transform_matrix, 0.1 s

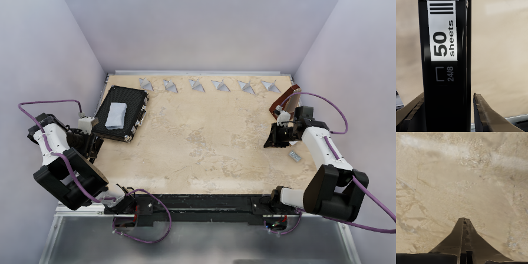R 245 -285 93, 34 39 -85, 10 -92 -38, 0. L 194 474 107, 28 -10 -96, -19 -98 5, 34. Camera -106 21 856, 48 0 -88, 0 -100 0
right matrix: 0.935 0.098 0.342 0.245 -0.047 -0.919 0.391 -0.285 0.353 -0.381 -0.854 0.093; gripper: 0.000
left matrix: 0.941 -0.195 0.277 0.194 -0.173 -0.980 -0.101 0.474 0.291 0.047 -0.956 0.107; gripper: 0.034

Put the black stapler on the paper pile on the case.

right matrix: 0.934 0.098 0.343 0.245 -0.046 -0.919 0.391 -0.285 0.353 -0.381 -0.854 0.093
left matrix: 0.940 -0.193 0.282 0.195 -0.181 -0.981 -0.069 0.477 0.290 0.013 -0.957 0.130; gripper: 0.009
